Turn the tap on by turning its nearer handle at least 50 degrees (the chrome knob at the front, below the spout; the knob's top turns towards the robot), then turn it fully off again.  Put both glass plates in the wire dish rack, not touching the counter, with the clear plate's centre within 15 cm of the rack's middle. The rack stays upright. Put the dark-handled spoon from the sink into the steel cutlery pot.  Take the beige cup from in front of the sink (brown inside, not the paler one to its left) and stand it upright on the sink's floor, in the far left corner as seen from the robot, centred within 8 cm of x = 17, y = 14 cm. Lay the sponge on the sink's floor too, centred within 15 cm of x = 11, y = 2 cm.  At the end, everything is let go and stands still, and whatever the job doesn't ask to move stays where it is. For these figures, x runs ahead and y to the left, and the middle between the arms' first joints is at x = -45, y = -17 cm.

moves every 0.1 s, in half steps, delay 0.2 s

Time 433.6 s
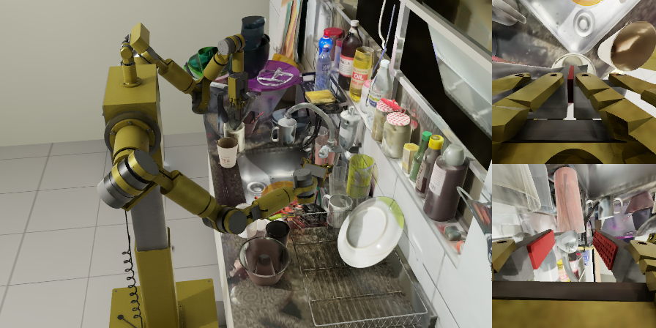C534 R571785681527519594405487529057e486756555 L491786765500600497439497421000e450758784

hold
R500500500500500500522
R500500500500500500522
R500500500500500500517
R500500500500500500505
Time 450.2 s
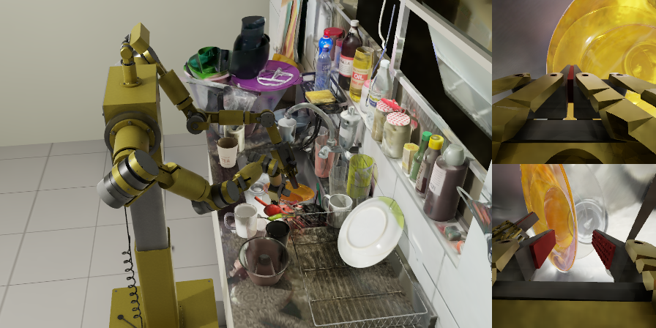C534 R535844691514584552463553424054e481752583 L556855726538587470437501422000e448771741

R500500500500500500460
R500500500500500500460
R500500498500500500460
R500500500500500500475
R500502500500500500494
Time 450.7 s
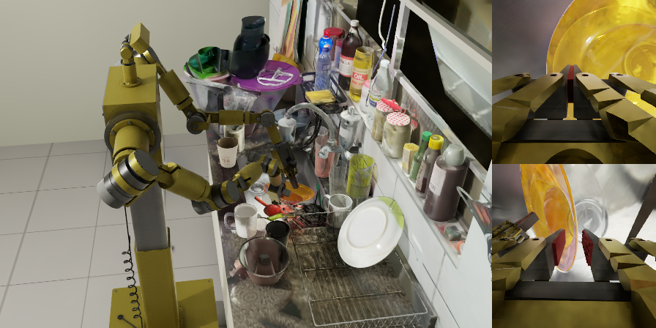C534 R535844691514584552463553424016e481752583 L556855726538587470437501422000e448771741

R500502500500500500494
R500500500500500500494
hold
hold
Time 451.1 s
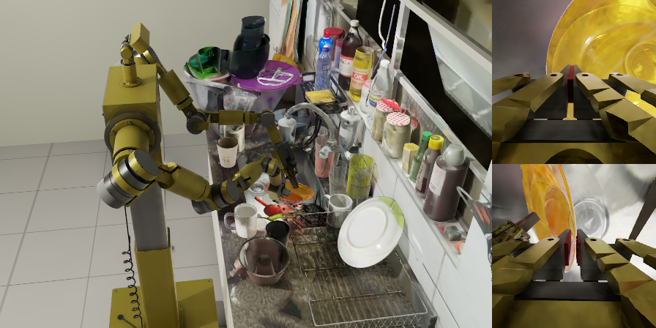C534 R535844691514584553462554424007e481752584 L556855726538588470437501422000e447771741

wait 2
L497494506500498500500e497504496
L495472526504490502500e491506489
L488446549505480505500e488508482
L482434562505476505500e487510478
L476442562505476505500e486508480
L481462542504482502500e490508487
